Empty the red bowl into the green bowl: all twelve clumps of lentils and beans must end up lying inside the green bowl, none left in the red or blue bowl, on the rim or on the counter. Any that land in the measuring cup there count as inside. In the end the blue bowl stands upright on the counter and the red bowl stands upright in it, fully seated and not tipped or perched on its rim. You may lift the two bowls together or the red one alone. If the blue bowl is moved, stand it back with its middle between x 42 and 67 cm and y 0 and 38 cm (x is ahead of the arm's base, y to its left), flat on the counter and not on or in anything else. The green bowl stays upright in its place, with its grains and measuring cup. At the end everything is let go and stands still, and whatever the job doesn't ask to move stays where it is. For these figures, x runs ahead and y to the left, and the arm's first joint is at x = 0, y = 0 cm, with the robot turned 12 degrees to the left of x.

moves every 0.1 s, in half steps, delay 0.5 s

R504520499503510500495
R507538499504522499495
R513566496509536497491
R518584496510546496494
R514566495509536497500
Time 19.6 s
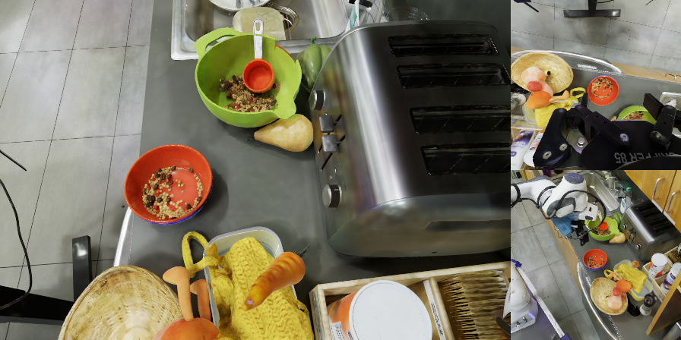C563 R441558297499600505476495597086e327478262

R514568495509538497495
R518572496509540495495
R517564498507536496500
R516574496507538496494
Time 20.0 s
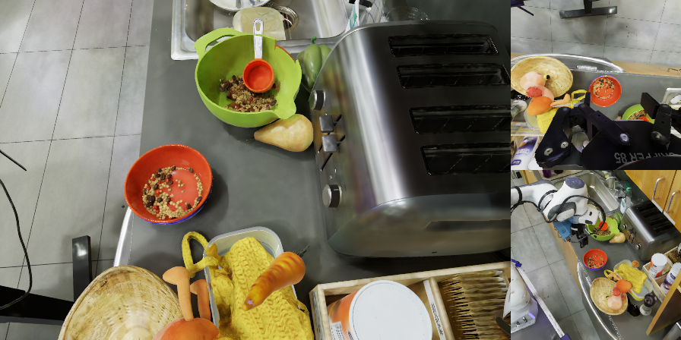C563 R442565296500600507489493599076e327477263

R518580496509542497494
R517570498507538496500
R518578496507540496495
R520582495507544496495
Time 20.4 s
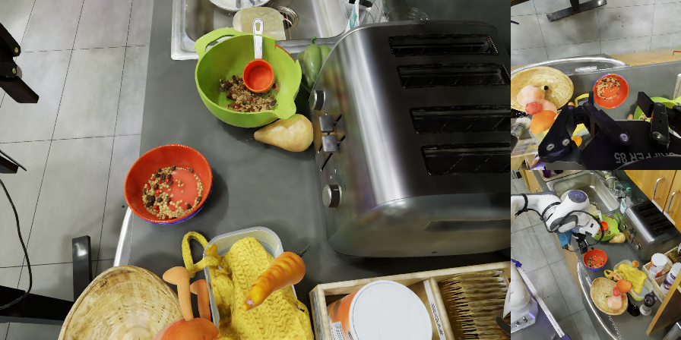C563 R444576295502599511506489599071e330476265

R518572496506538497500
R517578495507540499495
R520582495509544497495
R517568495506538497500
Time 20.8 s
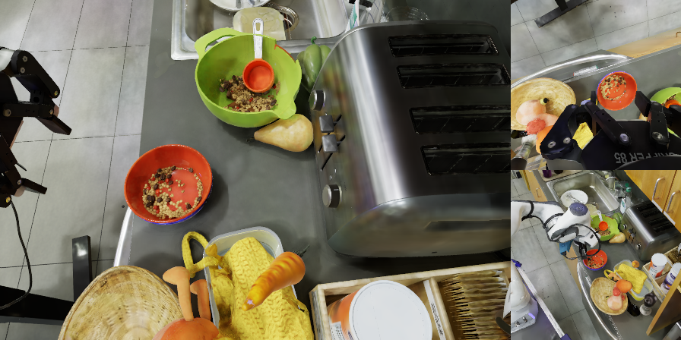C563 R446587294506599514524485596063e334475266

R516568493506536497494
R516560496506536497494
R517556498506534497500
R514546500504528499500
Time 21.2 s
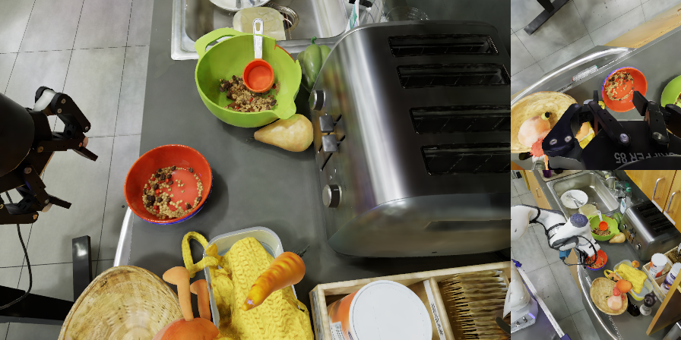C563 R448598294510598516542481589055e342473268

R511538503504522499495
R511532506503518497495
R510526507503516497500
R508524506501514499500
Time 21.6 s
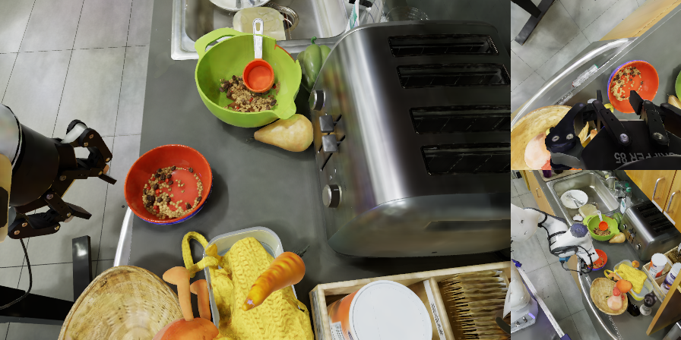C563 R450608292514598517556478580049e350472269

R507522504501514499500
R507522504503512497500
R507520504503512497500
R506516503501510499500
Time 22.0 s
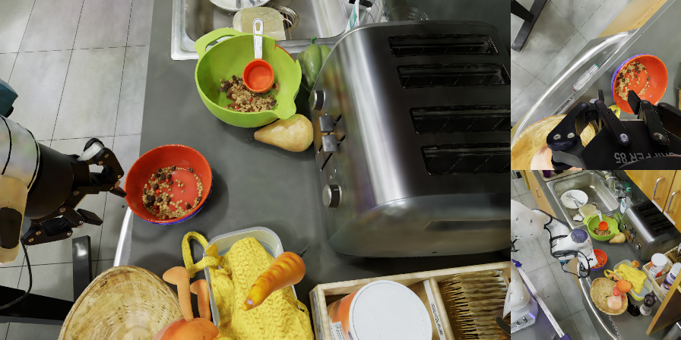C563 R451613292515597518563477574044e357472270

R506510500
R507504499
R508500500
R508498500
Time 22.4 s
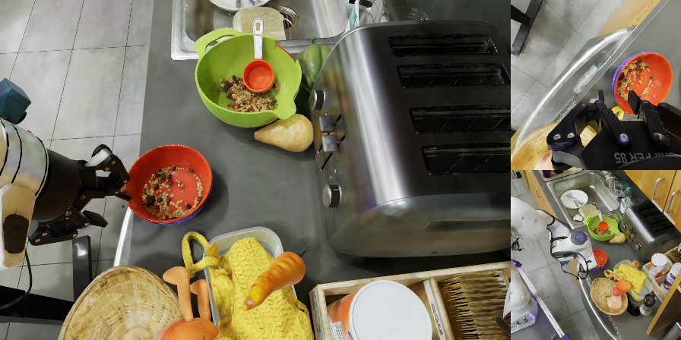C563 R451616293516597518567476570044e361473271

R508498500
R507500502
R504500502
R503500503
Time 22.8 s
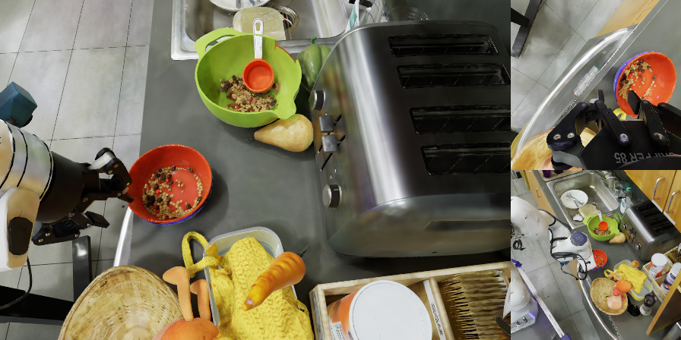C563 R451618292516597517568476570044e363473272

hold
hold
hold
hold
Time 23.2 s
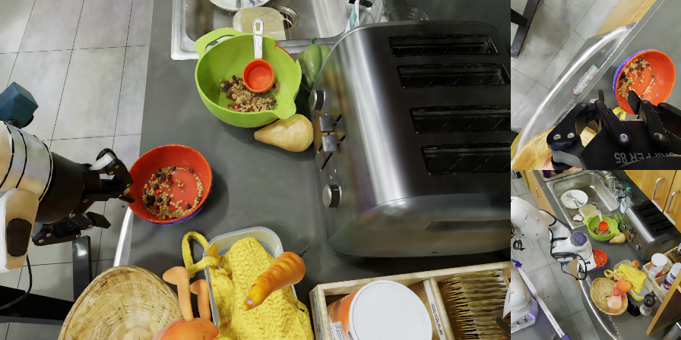C563 R452618292517597517569476568044e363473272

hold
hold
R505522509
R511544514
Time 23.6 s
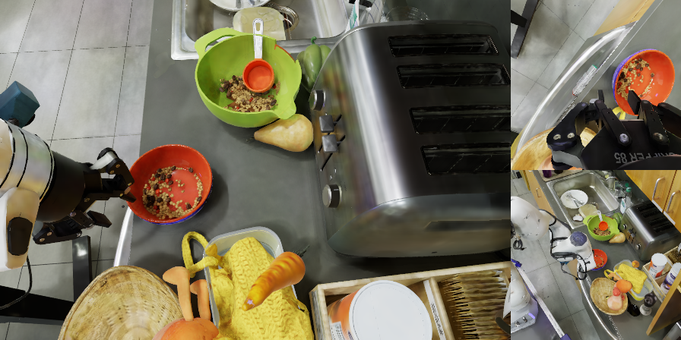C563 R452618293517597517569475568044e364473272

R515564519
R518576516
R518570510497494500500
R518558505497494500500
R514538503497492500460
R511520503499492499460
R507506504499494499460
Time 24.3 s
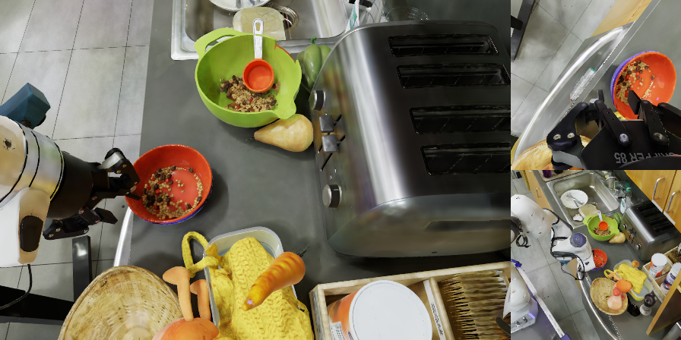C563 R453623296518597518571474566044e371474275

R504498504500494497469
R503496503500494497478
R501496501500494497487
R499498501499496499494
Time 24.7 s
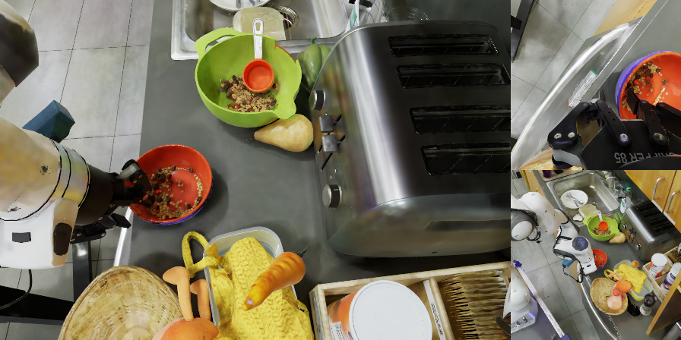C563 R454631296517597517571476567031e381477279

R497498500500496500494
R497498500500498500494
R496498498
R496500498
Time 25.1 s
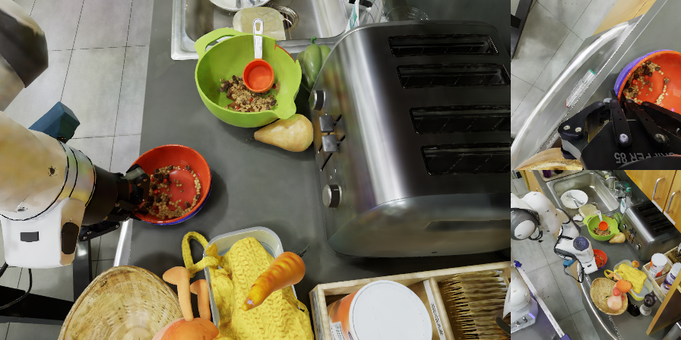C563 R455631296518597517570475567006e382478279

R496500498
R496500498
R496482498
R496464498
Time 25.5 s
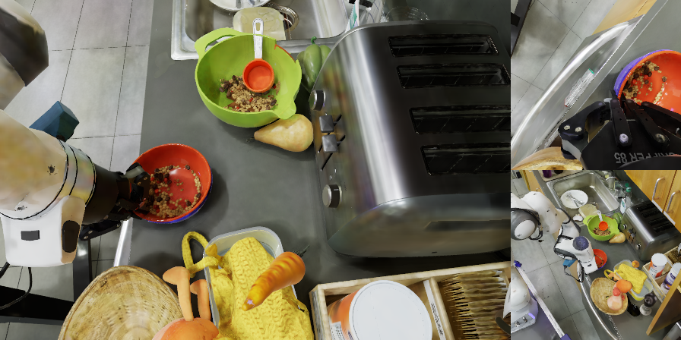C563 R455631296518597517569475568006e382478279

R507434507489490503494
R515408516479482507494
R532382530469476508494e406474460
R544360538459472509494e413478470
